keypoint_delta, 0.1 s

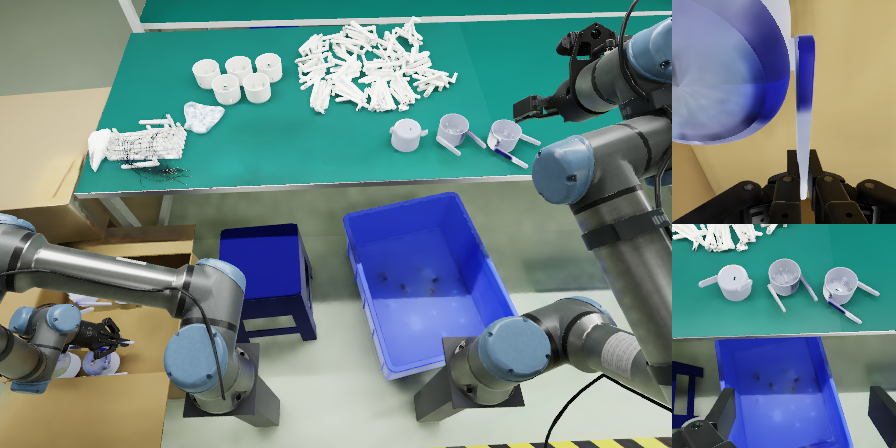R 390 567 581, -1 85 52, 100 0 2, 87. L -697 1326 355, 50 87 3, -6 0 100, 7. Camera 1005, -1 86 52, 100 1 0

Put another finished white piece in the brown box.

R500500500496500500505500500 L501511500501500493500500507
